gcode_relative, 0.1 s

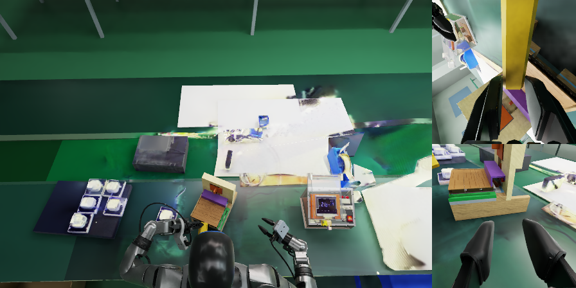R 229 -192 127, 62 76 -19, 78 -62 5, 30. L 223 67 134, 22 -78 -58, 22 62 -75, 21. Camera -97 -6 1178, 57 0 -82, -1 -100 -1

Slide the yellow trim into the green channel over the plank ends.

T1 G91 G1 X0.0 Y0.0 Z0.0 A0.0 B0.0 C0.0 S30.3
T2 G91 G1 X-2.6 Y-4.2 Z-3.1 A4.1 B-0.2 C-1.0 S0.2
